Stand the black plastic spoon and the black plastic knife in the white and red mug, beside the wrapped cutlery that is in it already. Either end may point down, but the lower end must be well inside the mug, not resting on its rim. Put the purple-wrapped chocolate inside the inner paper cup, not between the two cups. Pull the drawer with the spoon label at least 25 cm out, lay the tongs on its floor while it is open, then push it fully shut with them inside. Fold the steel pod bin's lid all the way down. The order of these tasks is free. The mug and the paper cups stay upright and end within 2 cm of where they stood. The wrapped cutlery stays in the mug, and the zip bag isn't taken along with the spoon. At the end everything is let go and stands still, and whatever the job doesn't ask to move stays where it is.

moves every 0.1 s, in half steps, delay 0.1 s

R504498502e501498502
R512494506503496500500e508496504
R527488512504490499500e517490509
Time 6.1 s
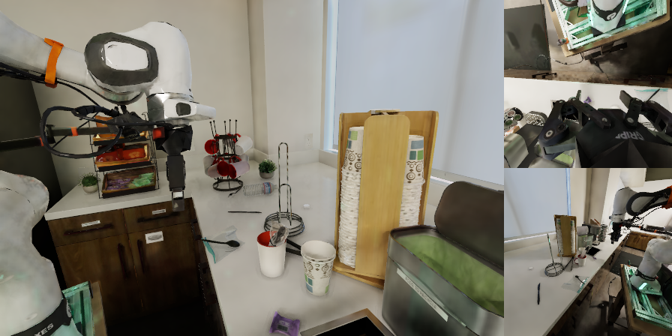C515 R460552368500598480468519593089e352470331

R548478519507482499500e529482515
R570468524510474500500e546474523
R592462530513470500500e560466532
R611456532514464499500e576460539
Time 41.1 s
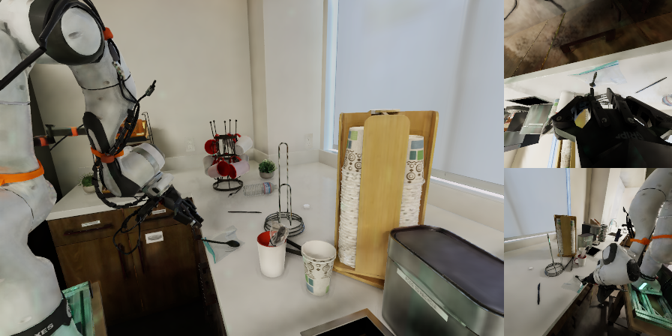C515 R450604450565576502497499600035e410466371

hold
R512528499498500501495
R525554496498500501495
R529566495
R528578496
R522582503498502504500
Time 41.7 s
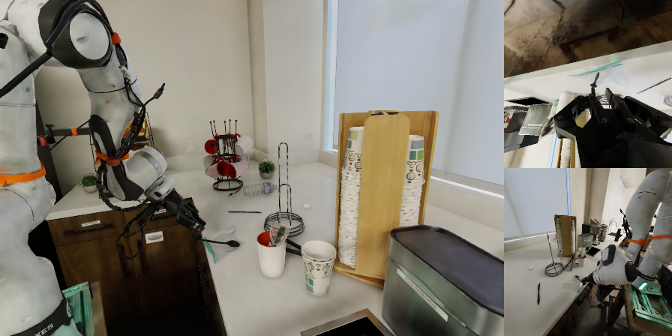C515 R452608449565576503497499600030e414467372

R519574511
R514568517
R512558519
R509550518
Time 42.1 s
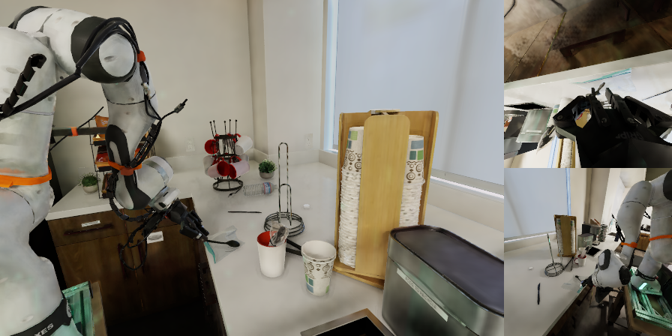C515 R454616447564576502497500600030e423472375

R509538518500500503470
R508528517500500500470
R509518515500500500474
R510514513499500498484
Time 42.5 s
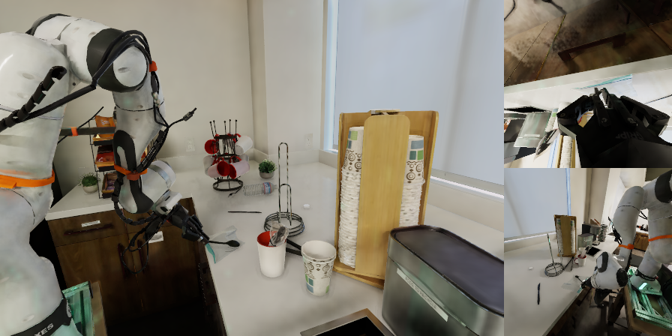C515 R454620448563577502497500600011e427475377

R510514513499500498494
R509514511499500498494
R507514509500500500494
R505512506
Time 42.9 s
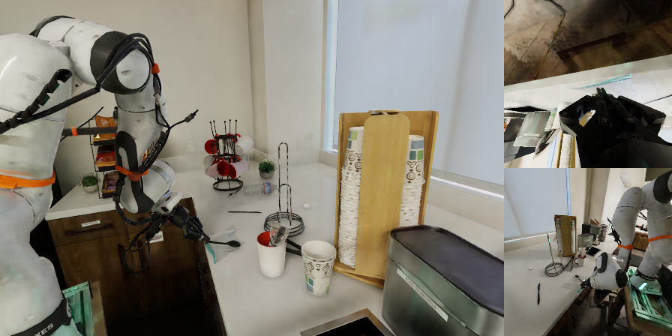C515 R455620449564577502497500600007e428476377

R502510503
R497510500
R496508498
R495490496
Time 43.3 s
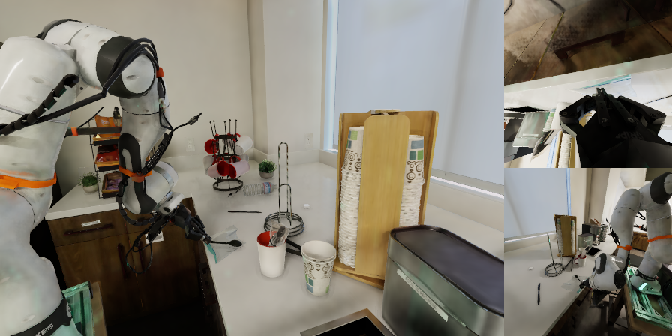C515 R456621450564577502497500600007e430477378

R496472495
R496442495
R496414495
R498416494
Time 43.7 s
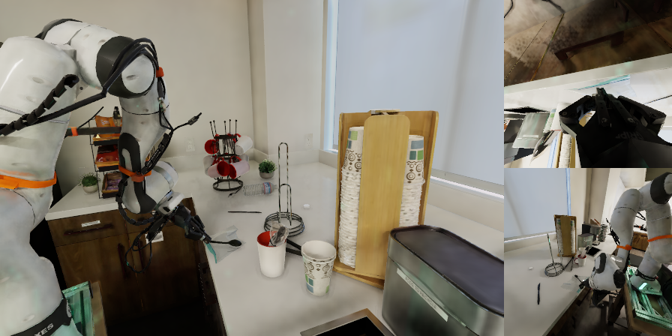C515 R455620451563578501498500600007e429476378

R503428490
R501452482
R497470477
R497478477
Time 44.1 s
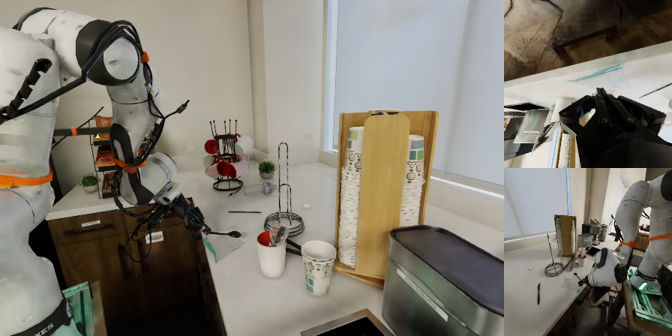C515 R455613452563577502498499600007e423472375

R502478483
R505478491
R506480498
R504488502
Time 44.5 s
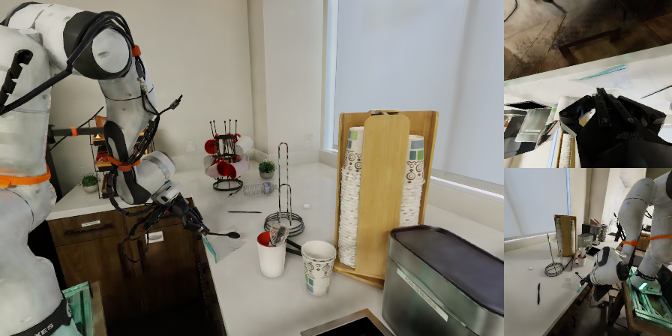C515 R455611449563578501497500600007e421470373

R502494503
hold
R500504503
R500506503
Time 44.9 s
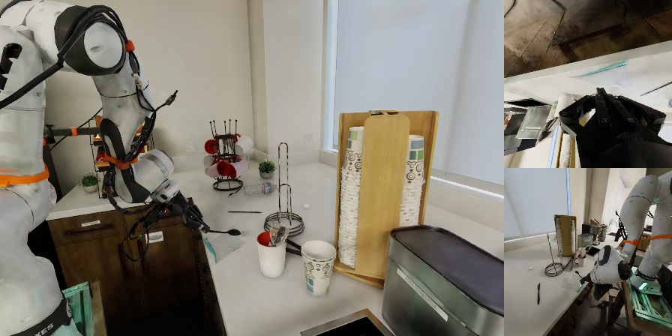C515 R455610449564577502497500600007e418469372

R500506503
R500506503
R500506503
R500506503
R500506503
R500504503
R500504503
R501502504
R502500503
R504500505
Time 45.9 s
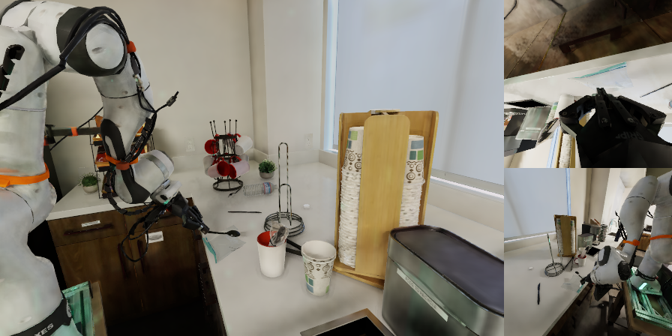C515 R455610449564577502497500600007e419469372

R502498503
hold
hold
hold
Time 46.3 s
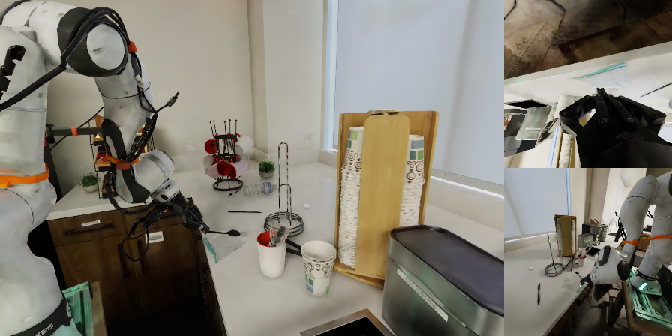C515 R455610450563577502497500600007e419469372

hold
R509474493495494509494
R519448485490488520494
R531422478488484527494
R540398474488480527494
R537396469488478520494
